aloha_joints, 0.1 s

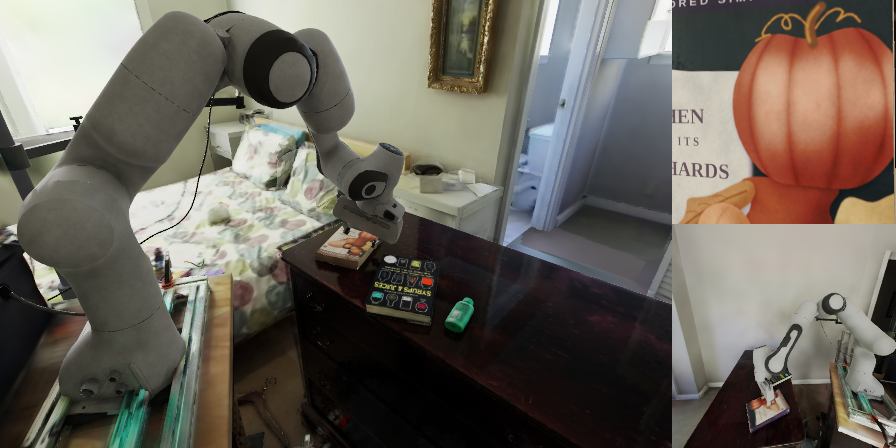R joints 10 45 20 -107 4 142 17, 507 326 45, -24 20 -95, 73 -60 -31, 78. Camera 246 -538 557, 19 87 -46, 97 -24 -5
[0.168, 0.780, 0.356, -1.873, 0.063, 2.485, 0.296, 1.00]

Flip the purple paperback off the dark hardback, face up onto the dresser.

[0.171, 0.766, 0.361, -1.885, 0.068, 2.487, 0.305, 1.00]
